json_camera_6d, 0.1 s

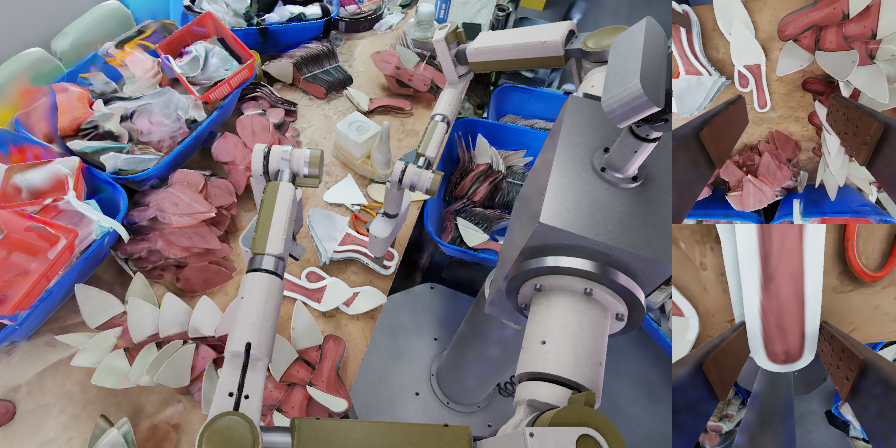R 125 74 1200, -1 60 80, 51 -68 52, 54. L -108 82 916, 0 58 82, -45 73 -52, 68. Camera 1073, 0 -58 -81
{"right": {"position": [0.125, 0.074, 1.200], "rotation": [-0.863, -0.411, 0.295, 0.506, -0.685, 0.525], "gripper": 0.054}, "left": {"position": [-0.108, 0.082, 0.916], "rotation": [0.893, 0.368, -0.261, -0.451, 0.729, -0.515], "gripper": 0.068}}

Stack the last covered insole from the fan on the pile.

{"right": {"position": [0.124, 0.074, 1.202], "rotation": [-0.860, -0.414, 0.298, 0.510, -0.684, 0.521], "gripper": 0.025}, "left": {"position": [-0.108, 0.082, 0.916], "rotation": [0.892, 0.368, -0.261, -0.451, 0.729, -0.515], "gripper": 0.068}}
